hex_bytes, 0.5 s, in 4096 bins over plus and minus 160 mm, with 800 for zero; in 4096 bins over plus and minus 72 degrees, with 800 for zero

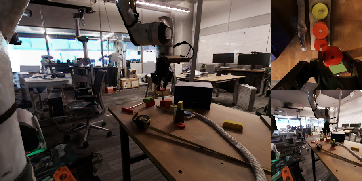R 138 154 729, -1 100 4, -86 2 -50, 36. Camera 269, 0 22 98, 100 2 0

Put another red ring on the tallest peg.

7D17E38EB7F98057EEFFE
